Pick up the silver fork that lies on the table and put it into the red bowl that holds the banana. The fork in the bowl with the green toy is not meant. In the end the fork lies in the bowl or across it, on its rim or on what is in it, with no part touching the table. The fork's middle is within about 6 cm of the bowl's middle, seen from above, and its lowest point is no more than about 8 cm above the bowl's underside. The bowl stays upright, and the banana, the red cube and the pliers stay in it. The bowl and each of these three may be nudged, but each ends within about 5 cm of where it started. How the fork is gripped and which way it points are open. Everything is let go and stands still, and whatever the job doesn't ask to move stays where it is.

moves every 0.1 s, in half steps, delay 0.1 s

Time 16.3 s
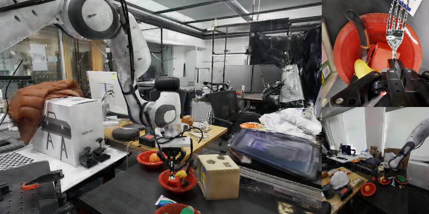C511 R513613444504600500400504507008e452469382

R492506519501500508493
R490504515501500508493
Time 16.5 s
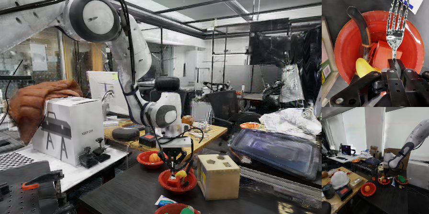C511 R513614445504600500400504507008e452470382

R487500511501500508493
R487498511499500508493
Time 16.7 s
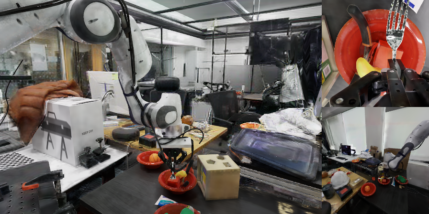C511 R514615445504600500400504507008e452471383

R487498511499500508493
R485498512499500508493
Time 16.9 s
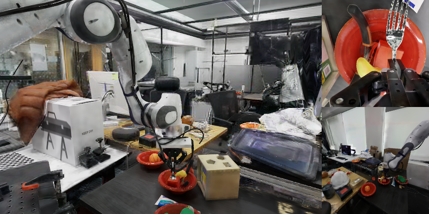C511 R514615445503600500400503508008e452471383

R487498510501500508493
R491500507
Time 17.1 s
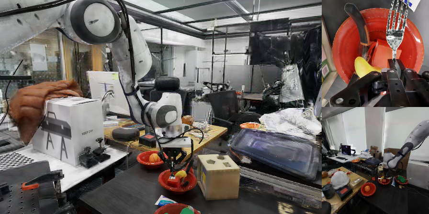C511 R513614446502600500400502509008e452471383

hold
hold
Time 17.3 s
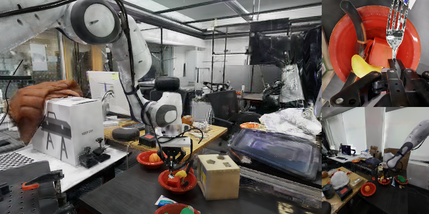C511 R512614447500600500400500508008e452471383

hold
hold
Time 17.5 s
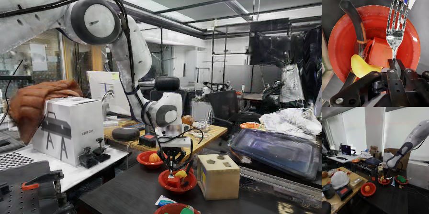C511 R512614447500600500400500508008e452471383

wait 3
R502508500
R500518500
R500532502
